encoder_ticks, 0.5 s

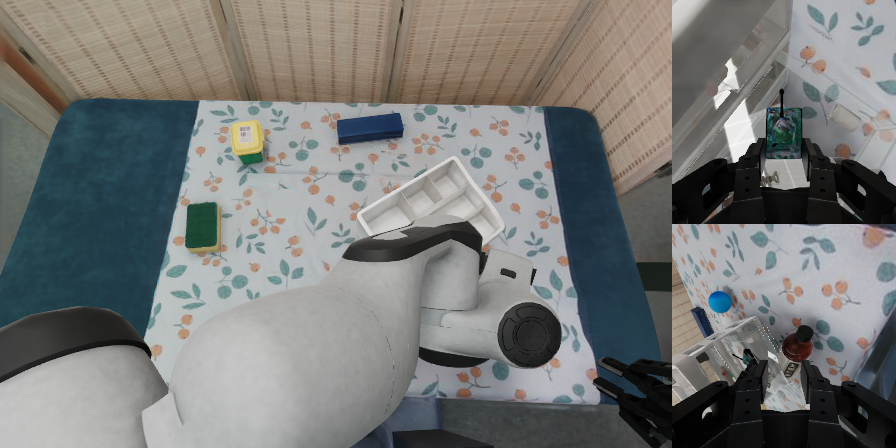R joints -34 -29 -51 -165 24 120 -57, 178 -464 173, 58 47 -66, -76 4 -65, 30. L joints -48 22 -12 -122 46 156 -120, 332 -288 111, 35 -15 -93, -39 -92 0, 32. Camera 166 -37 845, 40 -1 -91, -4 -100 -1
1665,1720,1463,170,2320,3415,1403,30,1507,2300,1915,658,2566,3822,686,32

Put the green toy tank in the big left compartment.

1665,1720,1463,170,2320,3415,1403,30,1507,2154,1863,653,2347,3632,664,0
